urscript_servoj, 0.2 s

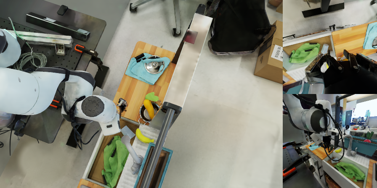R joints -37 48 22 -123 -38 172 25, 547 -52 75, 14 15 -98, 17 97 17, 55. Camera 704 -201 1215, -9 23 -97, 93 38 0
servoj([-0.6414, 0.8442, 0.3790, -2.1450, -0.6598, 3.0106, 0.4382])
rq_move(90)

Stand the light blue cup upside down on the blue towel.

servoj([-0.7528, 0.9385, 0.4159, -2.1039, -0.6096, 3.0459, 0.4122])
rq_move(91)
